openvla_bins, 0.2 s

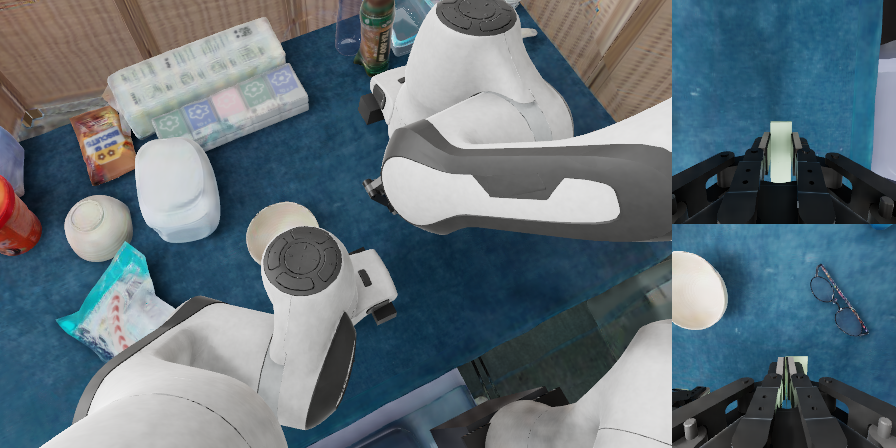R 87 -32 739, -10 46 88, 90 -34 28, 2. L -8 155 758, 6 38 92, 41 83 -37, 17. Camera 836, 0 -38 -92

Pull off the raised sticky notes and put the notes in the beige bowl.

129 128 129 130 133 125 1 129 132 136 127 126 128 1
